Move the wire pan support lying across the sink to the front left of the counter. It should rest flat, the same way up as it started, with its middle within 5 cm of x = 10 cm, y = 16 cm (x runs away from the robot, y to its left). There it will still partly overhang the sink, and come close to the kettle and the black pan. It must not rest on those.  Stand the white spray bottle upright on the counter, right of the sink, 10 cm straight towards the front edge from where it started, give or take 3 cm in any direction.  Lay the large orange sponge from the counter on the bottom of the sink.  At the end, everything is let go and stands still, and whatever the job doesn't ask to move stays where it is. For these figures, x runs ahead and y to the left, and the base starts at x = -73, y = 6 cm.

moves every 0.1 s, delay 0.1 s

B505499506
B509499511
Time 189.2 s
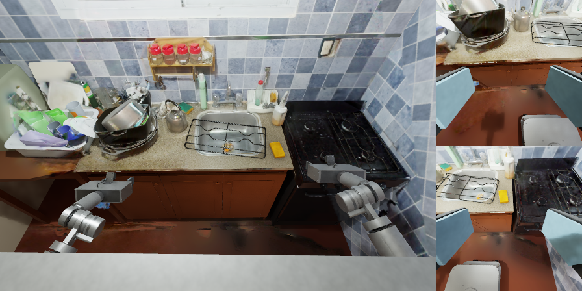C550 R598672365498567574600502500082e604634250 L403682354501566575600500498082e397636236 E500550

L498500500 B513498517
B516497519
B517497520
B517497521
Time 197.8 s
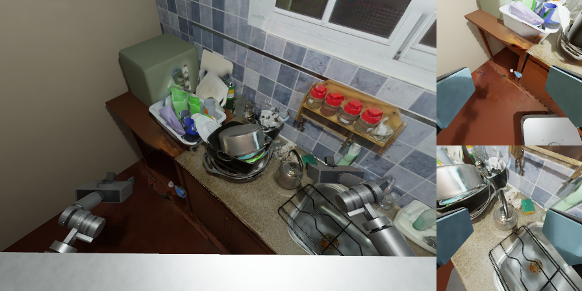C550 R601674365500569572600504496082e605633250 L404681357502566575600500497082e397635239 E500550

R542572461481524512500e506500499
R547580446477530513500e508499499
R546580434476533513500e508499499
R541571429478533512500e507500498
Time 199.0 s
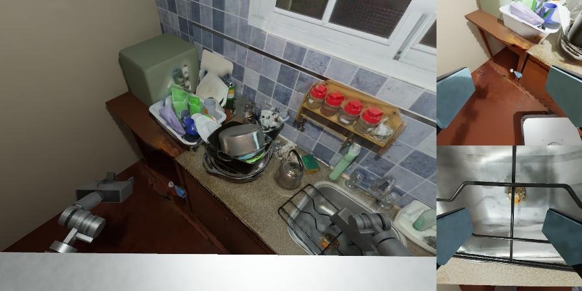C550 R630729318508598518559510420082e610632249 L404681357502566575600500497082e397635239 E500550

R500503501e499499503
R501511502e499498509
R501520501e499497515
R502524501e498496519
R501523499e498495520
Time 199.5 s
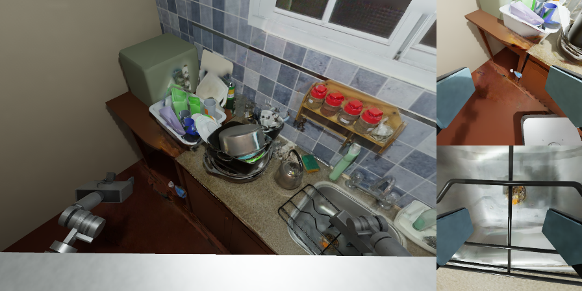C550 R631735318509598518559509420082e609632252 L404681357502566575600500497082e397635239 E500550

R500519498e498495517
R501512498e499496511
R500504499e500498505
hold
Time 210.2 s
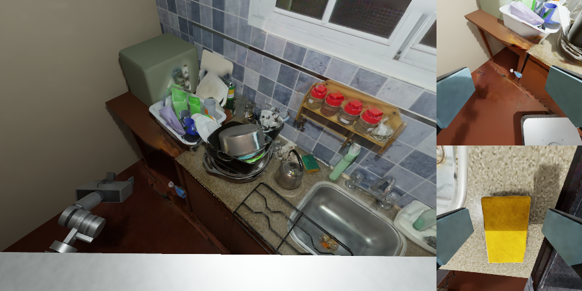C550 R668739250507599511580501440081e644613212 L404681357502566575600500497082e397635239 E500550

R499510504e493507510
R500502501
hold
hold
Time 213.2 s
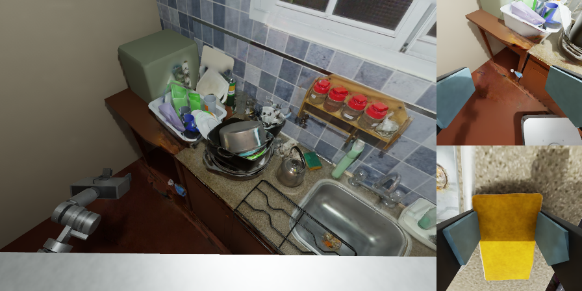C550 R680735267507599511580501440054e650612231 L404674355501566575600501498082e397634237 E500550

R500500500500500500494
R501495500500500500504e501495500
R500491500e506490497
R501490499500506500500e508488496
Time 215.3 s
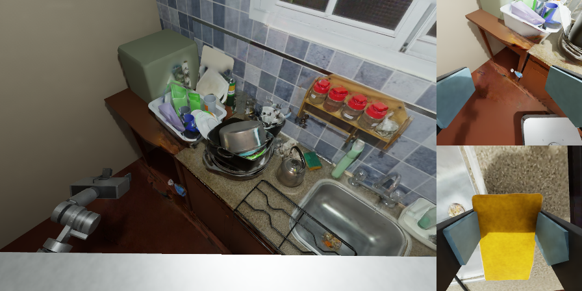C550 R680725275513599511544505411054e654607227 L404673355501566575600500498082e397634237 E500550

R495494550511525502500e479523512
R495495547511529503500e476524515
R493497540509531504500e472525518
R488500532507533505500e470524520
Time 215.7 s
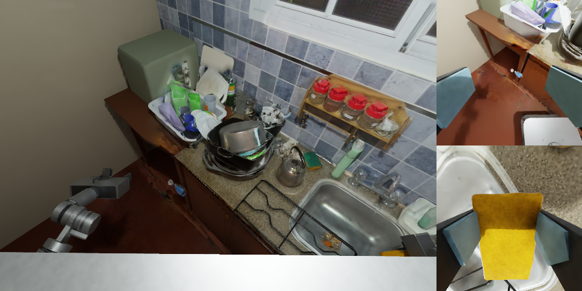C550 R680723295517597520507519402054e645616233 L404673355501566575600500498082e397634237 E500550

R483504524506533507500e469522520
R478508517504531508500e468519520
R474511511502529509500e469516520
R471512507501525508500e472513518
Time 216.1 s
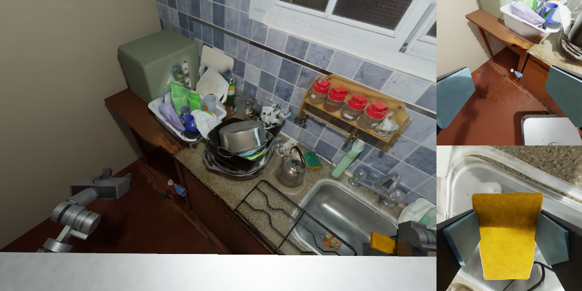C550 R675724303518597518464524410054e634624240 L404673355501566575600501498082e397634237 E500550

R472511504500521507500e476510515
R477509501499515506500e482507512
R485505501499508504500e489504507
R494502501500503501500e496502503
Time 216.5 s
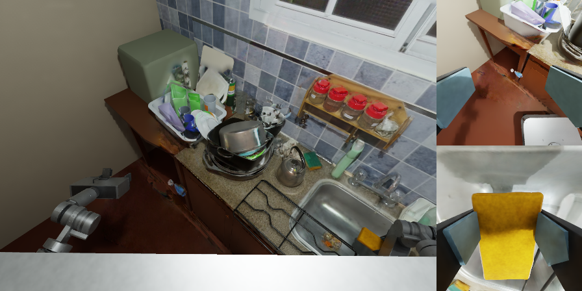C550 R664728304513598513435518426054e624628247 L404673355501566575600500498082e397634237 E500550

hold
hold
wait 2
R500507500
R499513500499500501500
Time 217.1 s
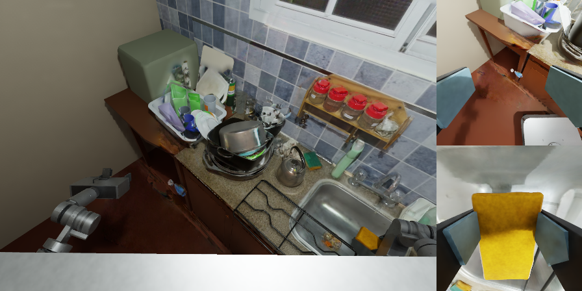C550 R663729304512598513433518428054e623629248 L404673355501566575600500498082e397634237 E500550

R499515499
R500514501499500501500
R500513501
R501513501499500501500
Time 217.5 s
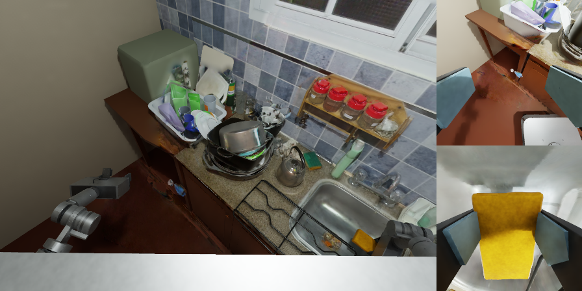C550 R662734304511599511433516427054e624627252 L404673355501566575600500498082e397634237 E500550

R500514500
R500514501499500502500
R500514501
R500510504e503509506
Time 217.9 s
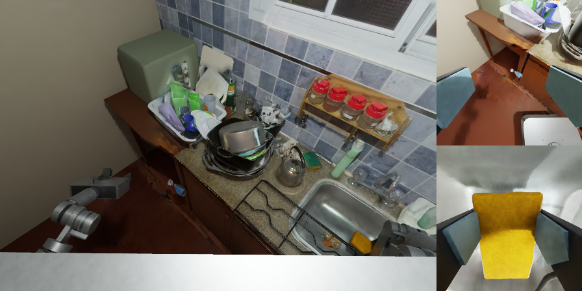C550 R663741304509599510433514427054e626623264 L404673354501566575600501498082e397635237 E500550

R499514499500500501500e500517496
R497515496
R497515496499500501500
R496513500e497520493 L500497499e498515504
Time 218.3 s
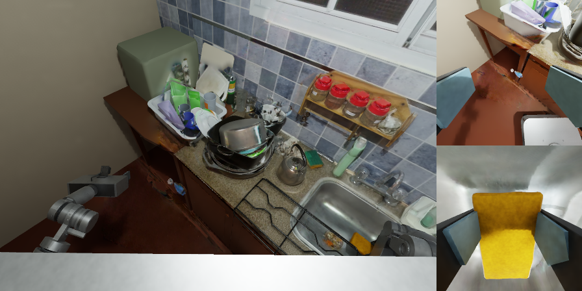C550 R661743303508599510433512427054e627622267 L403672355501566575600500498082e395636238 E500550

R497515499499500501500e496525487 L500498500
R497513496 L500498500
R498512497 L501496500
R497511498500500501500 L500495499
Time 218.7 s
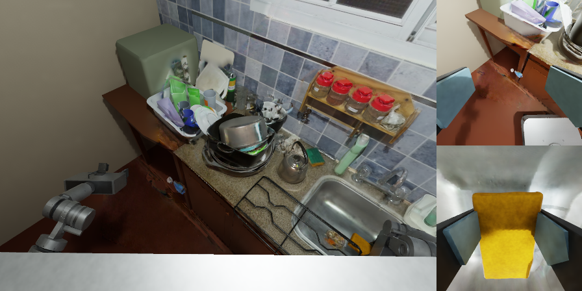C550 R657741305506599508432510427054e623620270 L400664358501566575600501498082e392634243 E500550

R497514497 L500496500
R497515496499500501500 L500497500
R497515496 L500497500
R498511498500500501500 L500497500
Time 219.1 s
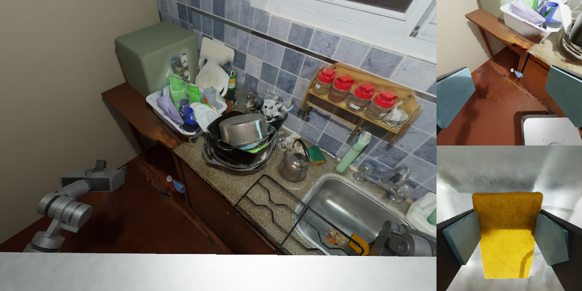C550 R661742304505600508434509425054e629620270 L404661353500566575600501500082e398634239 E500550

R497511497 L500497500
R496512495 L500496499
R494513494 L500496499
R494513494 L500497500
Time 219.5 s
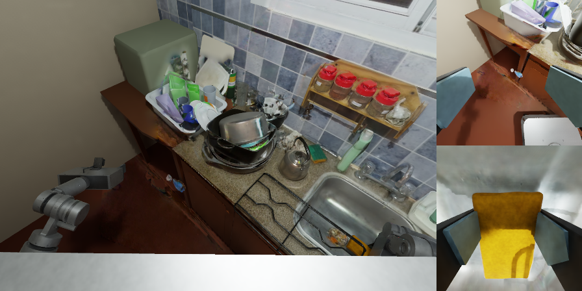C551 R654745297505600508430509429054e622622265 L401660359503566575600500495082e389636246 E500550

R495512495499500501500 L500498500
R496512495 L500498500
R496513495
R496512495 L500498500
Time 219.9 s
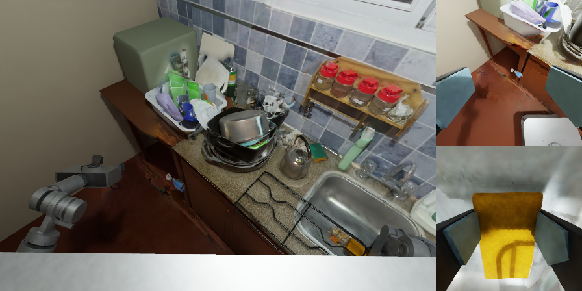C550 R652751296504600507432508427054e622627265 L400660356502566575600500497082e391639245 E500550

R495511496 L500497500
R496510496 L500497499
R496509496 L500498500
R498506498
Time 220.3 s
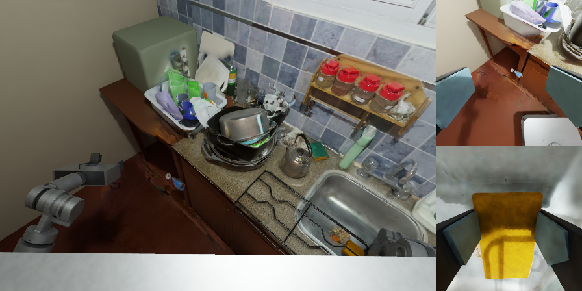C550 R652749298504600507433508426054e623625268 L401654357501566575600500499082e392636247 E500550

R499506498e498508497 L500498500
R499507499e498510496
R499508498
R498507500
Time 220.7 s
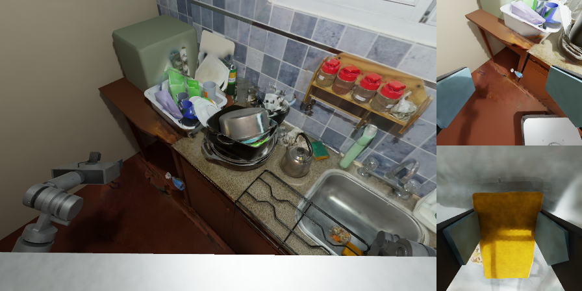C550 R651751295503600507433507427054e623626265 L402653355501566575600500498082e393637246 E500550

R500505500
R500503499500500500518
R500501500500500500518
R501501500500500500509
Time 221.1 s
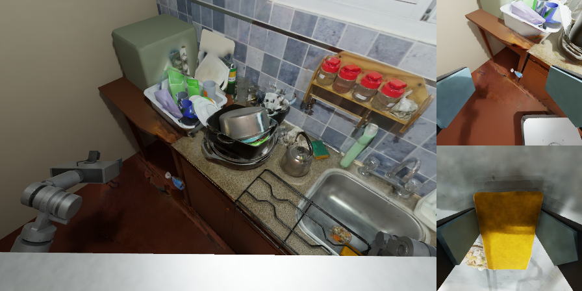C550 R651751295503600507433507426067e623626265 L402652355501566575600500498082e393636247 E500550

hold
hold
hold
R500495500500500500510
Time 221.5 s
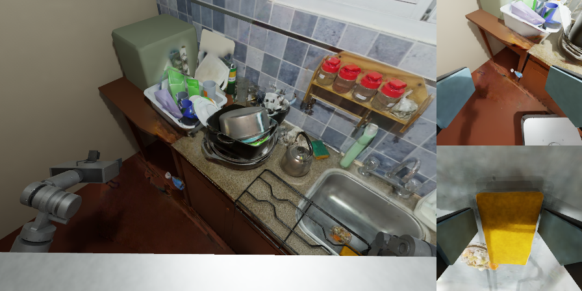C550 R651751295503600507433507426071e623625265 L402651355501566575600501498082e393636247 E500550

R500489500500500500510
R500484501
R500488500e488522457 Le500503502
R500494500e488528456 Le500509504
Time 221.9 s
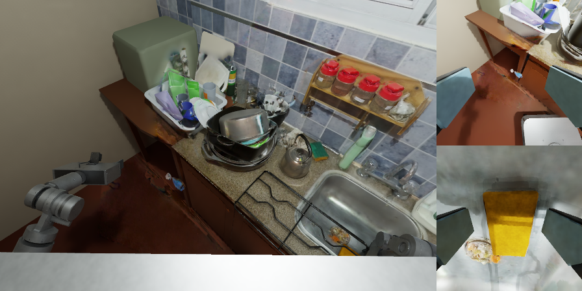C550 R652750298504600507432508427081e623626266 L401653357501566575600501498082e392636247 E500550

R492501498e495519473 L501505501
R498501498e501506491 L500504500
R502501498
hold
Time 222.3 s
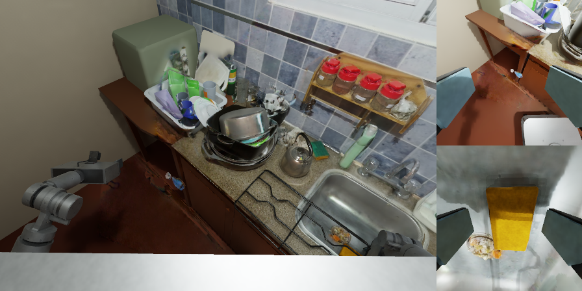C550 R650748296503600507433508426081e620630255 L402653355501566575600501498082e393637247 E500550

hold
hold
R501500501e501500502
R504497504500499500500e501500500
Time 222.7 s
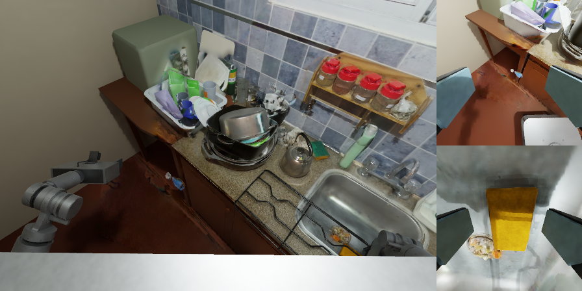C550 R650747296503600507433507427081e620630254 L402653355501566575600501498082e393637247 E500550

R507492508501497499500e502501497
R511487512502496498500e502502493
R515482514502494497500e503502492
R518477515503494496500e504502490
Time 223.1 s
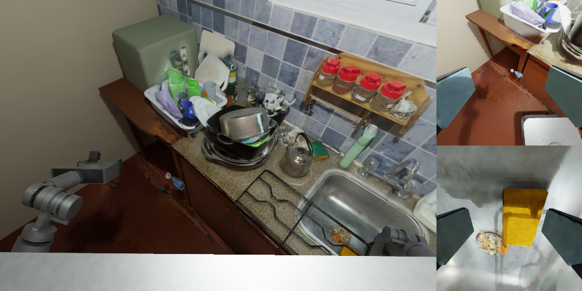C550 R654743299505599509437510423081e621631253 L402653355501566575600501498082e393637247 E500550

R522472516503493495500e504502488
R526467514503493494500e505502488
R529462514503493493500e505502487
R531457510503492492500e505501486
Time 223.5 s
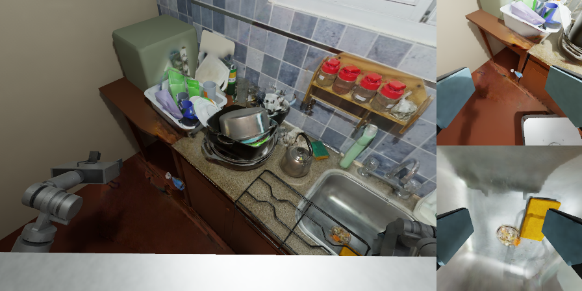C550 R664730306512598514446518418081e623631248 L402653355501566575600501498082e393637247 E500550

R532451508503493491500e505501485
R533447503502494490500e506501485
R533444499502494489500e506500485
R532442494502494489500e506500485
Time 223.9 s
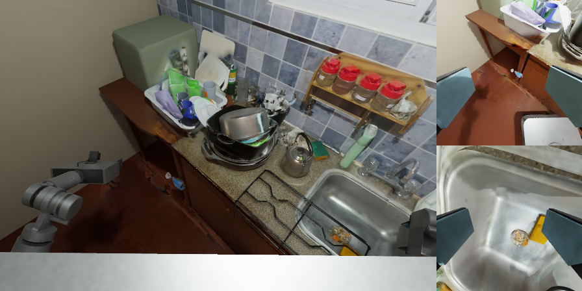C550 R678708308524595519458528413081e625631242 L402653355501566575600501498082e393637247 E500550

R530441490501495489500e506500486
R528440486501497489500e506499486
R524441483501497489500e505499486
R521444480501498489500e505499487
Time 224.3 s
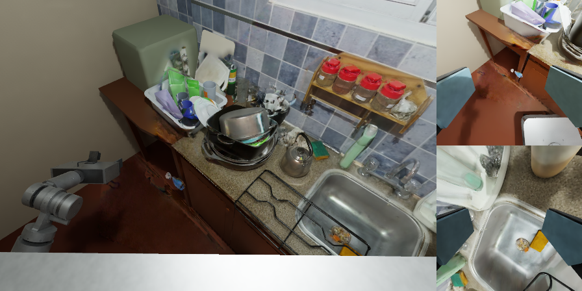C550 R690682302538590522469535411081e627631236 L402653355501566575600501498082e393637247 E500550

R517448479501499490500e504499488
R513453479500499491500e504499490
R510458480500499492500e504499491
R507465482500499493500e504499492
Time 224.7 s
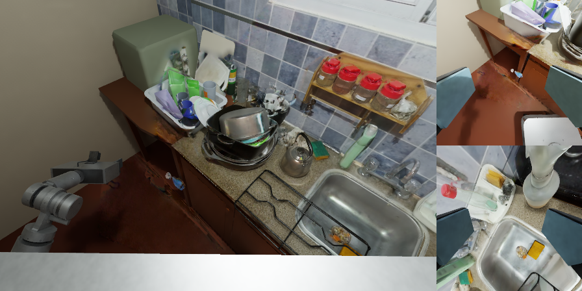C550 R697661293550583523476539411081e629630231 L402653355501566575600501498082e393637247 E500550

R505473485500500495500e503499493
R502481489500500497500e502499495
R501489494e501500497
R500497498e500501498
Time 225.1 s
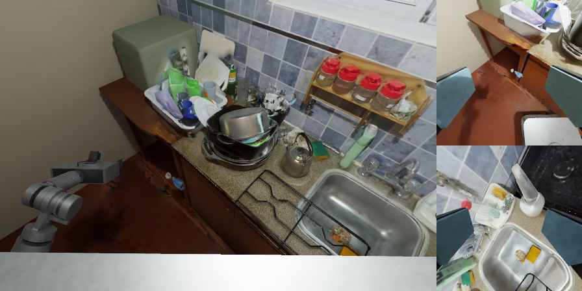C550 R699650287556580523478540411081e630630229 L402653355501566575600501498082e393637246 E500550

hold
hold
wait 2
R501501500499498499500e500500495
R506504498497492497500e505497484
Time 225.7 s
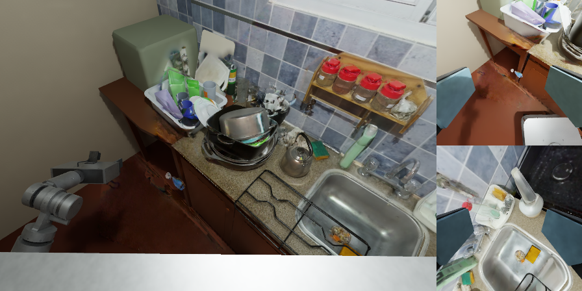C550 R700649286556580523478540411081e630630229 L402653355501566575600501498082e393637246 E500550

R511507494493484495500e511491469
R514509489489478493500e517483458
R514511487487474492500e520475451
R512512484486472493500e523467448
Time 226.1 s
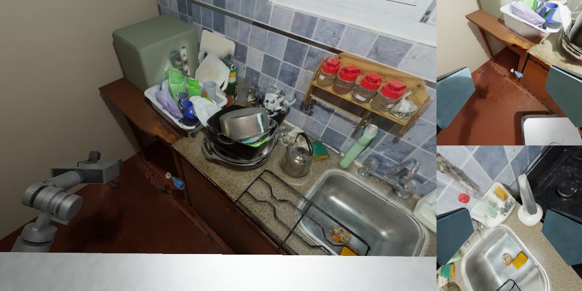C550 R703651285556578528502533406081e634625217 L402653355501566575600501498082e393637247 E500550

R510511482486471494500e524459450
R507510481487471494500e523454454
R504508482488473495500e521452462
R502506483490476497500e519453471
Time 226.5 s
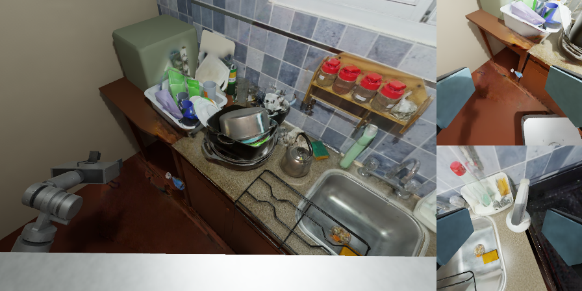C550 R707656278548579538550511414081e645607195 L402653355501566575600501498082e393637247 E500550

R501503486492481497500e516459480
R500502488494486498500e512468487
R499502493496492499500e507481493
R500502497498497500500e503493498
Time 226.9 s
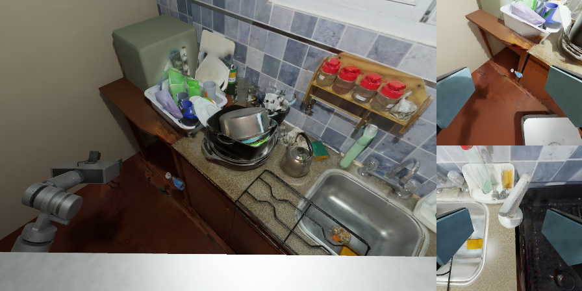C550 R707657273540582541570501429081e650592187 L402653355501566575600501498082e393637247 E500550

hold
hold
hold
hold
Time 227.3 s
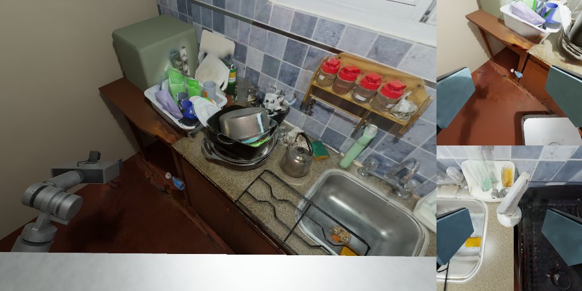C550 R707657273540582541571500430081e651590187 L402653355501566575600501498082e393637247 E500550

R499502500500502500500e499504501
R497505501499506501500e499509506
R495508503498510503500e501514512
R495508506498515503500e502519518
R496505507499518501500e501521522
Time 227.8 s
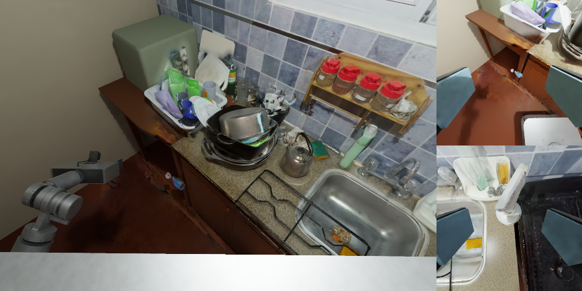C550 R706660273542584534562500422081e651594190 L402653355501566575600501498082e393637247 E500550

R497500508500519499500e501521524
R498496508501520498500e501519525
R500492508502519497500e501516524
R501491507502514497500e501512519
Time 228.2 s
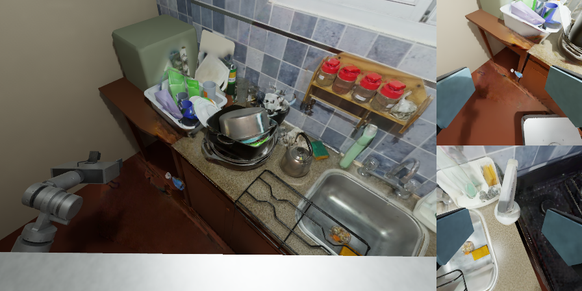C550 R705659275551584520537499407081e652601199 L402653355501566575600501498082e393637247 E500550

R501494505502509498500e500507511
R500498502501504499500e500504504
hold
hold
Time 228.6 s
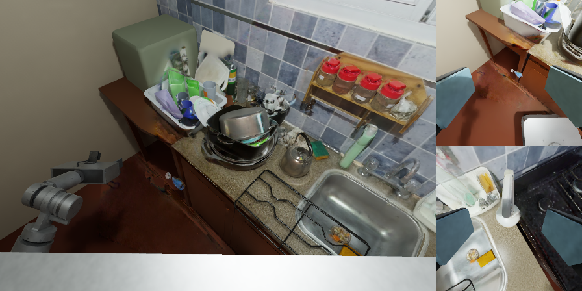C550 R705657277554582516527500404081e652604204 L402653355501566575600501498082e393637247 E500550

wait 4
R503505501e499502502
R511515505500501500500e499506507
R518526507500502500500e498510513
R521531508500503500500e498512516
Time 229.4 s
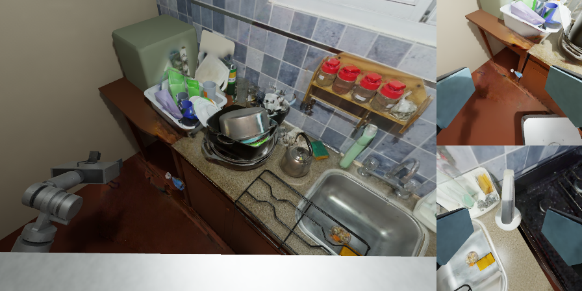C550 R709661278555582515526500403081e652606206 L402653355501566575600501498082e393637247 E500550

R518528506e498510516
R512518504e498507510
R505508502e499503504
R501502501
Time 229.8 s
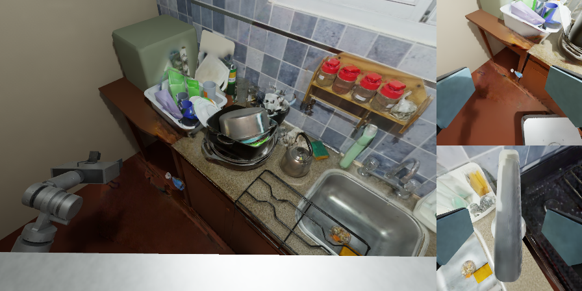C550 R715670280555582514524500403081e652609211 L402653355501566575600501498082e393637247 E500550

hold
hold
hold
R500501500500501500460
R500501500500501500460
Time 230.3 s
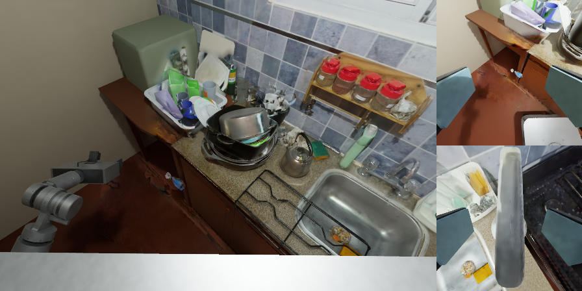C550 R715671280555582514524500403074e652609211 L402653355501566575600501498082e393637247 E500550

R500501500500500500460
R500501500500500500461
R500501500500500500472
R500500500500500500487
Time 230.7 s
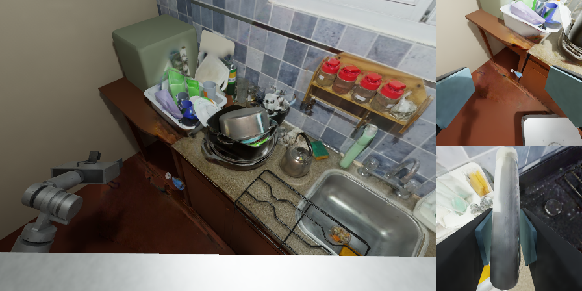C550 R715671280555582514523500403024e652609212 L402653355501566575600501498082e393637247 E500550

R500501500500500500487
R500501500500500500487
R500495500
R500488500
R500486500
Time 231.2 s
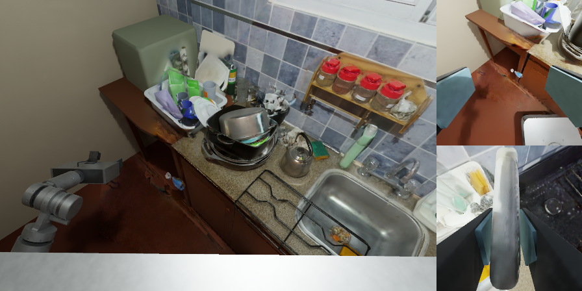C550 R715670280555583513523500403024e652609212 L402653355501566575600501498082e393637247 E500550

R501490500
R500496500
hold
hold
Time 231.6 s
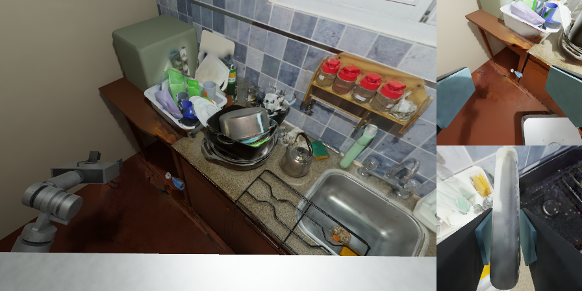C550 R714667280555583514524500403024e653607211 L402653355501566575600501498082e393637247 E500550

hold
R495502496e497501494
R481505483500499500490e491500479
R467507469e485497463
R460505459e482493455
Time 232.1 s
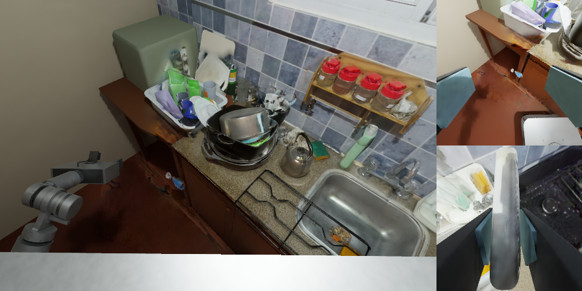C550 R709667276555582514525501403024e651607205 L402653355501566575600501498082e393637247 E500550

R464499459e482489457
R477497471e488490471
R491500487e495496489
R498501497
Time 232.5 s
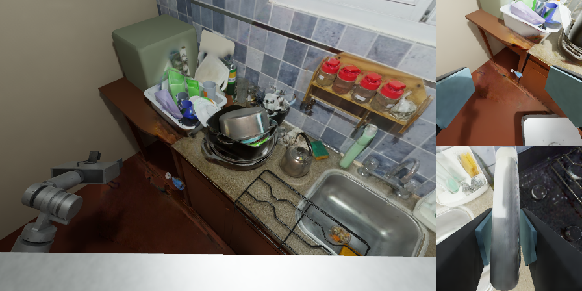C550 R697667262555583513524500403024e644603191 L402653355501566575600501498082e393637247 E500550

hold
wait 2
R500503500
R500506500
R500507500
